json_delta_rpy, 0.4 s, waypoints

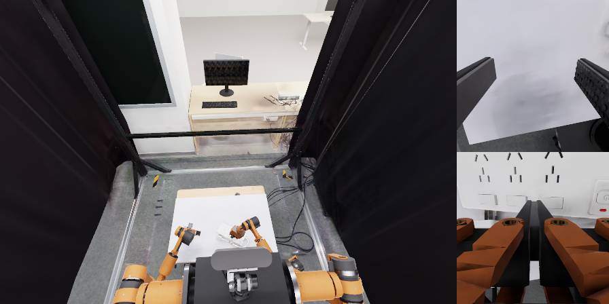R 366 -6 68, 12 22 -97, -47 -85 -25, 0. L 389 270 144, 28 -9 -96, -24 -97 2, 73. Camera -52 39 1511, 65 -3 -76, -5 -100 0

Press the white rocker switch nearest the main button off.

{"right": {"position": {"x": 3.1, "y": -1.1, "z": -10.1}, "rotation": {"roll": -0.4, "pitch": 0.1, "yaw": 0.0}}, "left": {"position": {"x": 1.4, "y": -0.3, "z": 1.6}, "rotation": {"roll": -0.2, "pitch": -0.3, "yaw": 0.0}, "grip": 0.99}}
